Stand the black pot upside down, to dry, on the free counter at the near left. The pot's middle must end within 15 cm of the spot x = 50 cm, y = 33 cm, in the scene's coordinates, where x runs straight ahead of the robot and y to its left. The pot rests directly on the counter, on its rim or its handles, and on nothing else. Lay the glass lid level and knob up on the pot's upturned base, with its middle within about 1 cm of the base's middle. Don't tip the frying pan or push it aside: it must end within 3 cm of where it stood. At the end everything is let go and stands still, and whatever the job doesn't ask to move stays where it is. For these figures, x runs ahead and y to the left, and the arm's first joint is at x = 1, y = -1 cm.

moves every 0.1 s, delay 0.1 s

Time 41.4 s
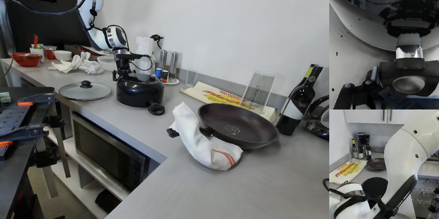C526 R459586482532583454418500443088e409468414

R493487508
R489481510501501501500
R482472506504503502500
R476465502507505503500
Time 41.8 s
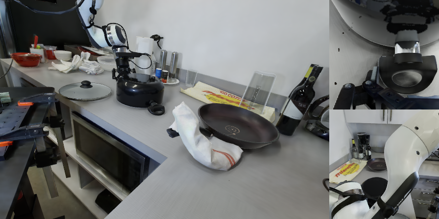C526 R457583485531584455418500443088e409465414

R468460489512508505500
R463459479517512506500
R461465468518513507500
R460471460517513507500
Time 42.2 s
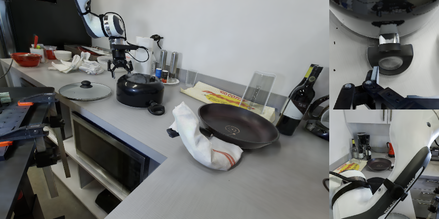C526 R448573486522590463414500448088e409451410

R462479458515512506500
R461487458514511505500
R459492460514511504500
R458494462515511505500
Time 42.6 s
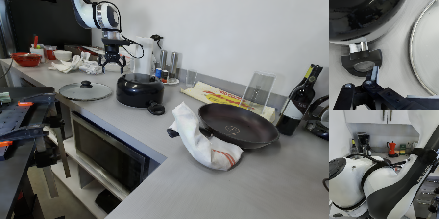C526 R438567476512596475410500457088e410432399

R469495472511509503500
R470496473511508503500
R470497475511509503500
R467499476512509504500
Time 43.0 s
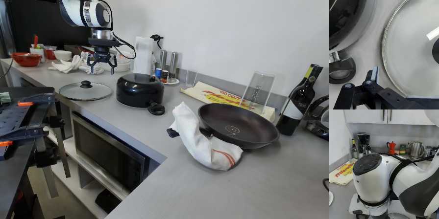C526 R427567467506599485407500464088e408422392

R474499480510508503500
R478499483508506502500
R482499488507506501500
R483500491506505501500
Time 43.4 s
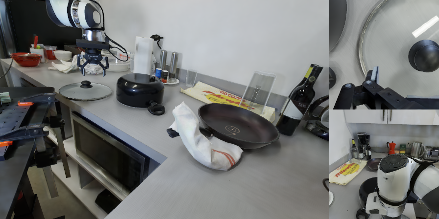C526 R419569459502600492405500468088e407417387

R485500494506505501500
R488500497505504501500
R491499500504504500500
R493499502504504500500
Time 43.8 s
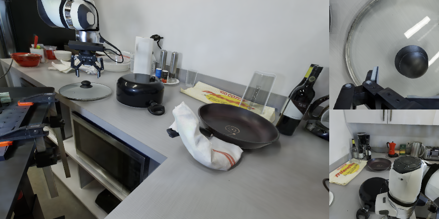C526 R414570455500600496404499471088e406415386

R494500503504503500500
R494500503504503500500
R494501503503503500500
R496500505503503499500
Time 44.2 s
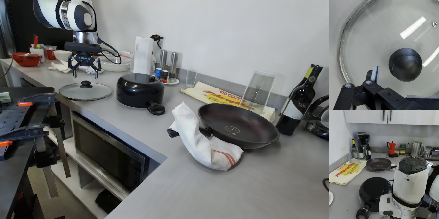C526 R412571453499600497404498472088e405415385

R498499507503502499500
R499498508503502499500
R501497509502502499500
R501497509502502499500
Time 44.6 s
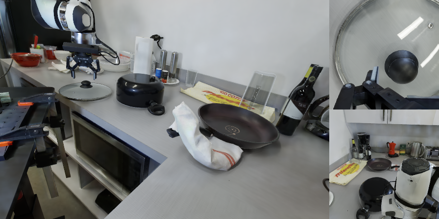C526 R410571452499600498404498473088e405415385

R502497510502502499500
R501497509
R501499507
R502500505
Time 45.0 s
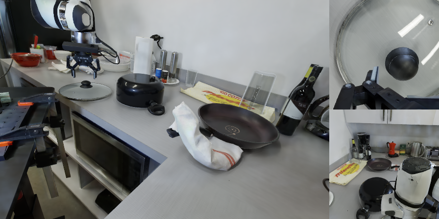C526 R410570453499600499403499474088e405414385

R503501504
R503502502
R502502501
R501502500
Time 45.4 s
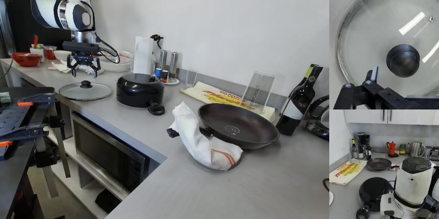C526 R411570454499600500403499475088e405414385

R500502500
R500502500
R500502500
R500502500
R500502500
R500502500
R500502500
R500502500
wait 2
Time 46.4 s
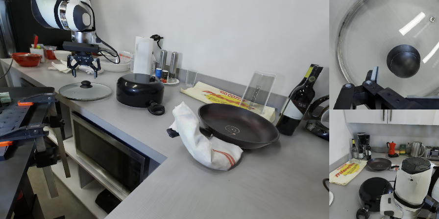C526 R411570454499600500403499474088e405415385

hold
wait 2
R501508500
R501516499
R501523500
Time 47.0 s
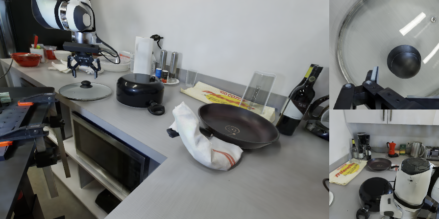C526 R411571454500600499403499474088e405415386

R500526501
R499520503501501500486
R499513504502501500486
R499506505502501500480
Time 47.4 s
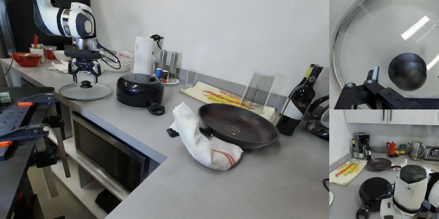C526 R411577453500600498404499473081e406419390

R499502505502501500490
R499500504502501500486
R499499503502501500493
R498500503502501500460
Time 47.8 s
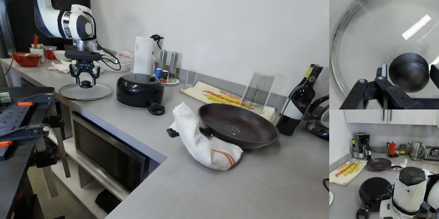C526 R412578454500600498404499473062e406420391

R498500502502501500460
R498500501501501500460
R499500500501500500460
R499500500500500500460
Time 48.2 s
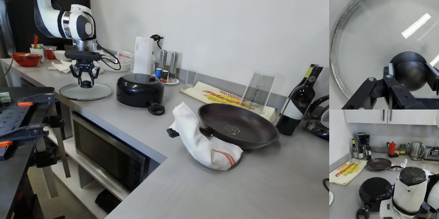C526 R411578454500600499404500474048e406420391

R499500500500500500460
hold
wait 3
R500493499
R500487499
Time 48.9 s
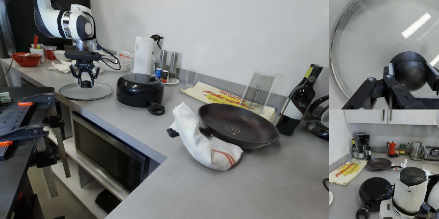C526 R411578455500600500403500474048e406419390

R501469499
R502450499
R503428498
R506411494
R506425489
R512427485
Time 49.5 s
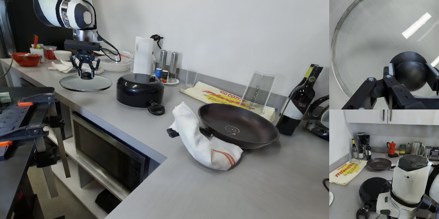C526 R411565458499600502403500476048e404413384

R516432482498498500490
R527442482498498501490
R537449484498498500490
R538459485498497500490
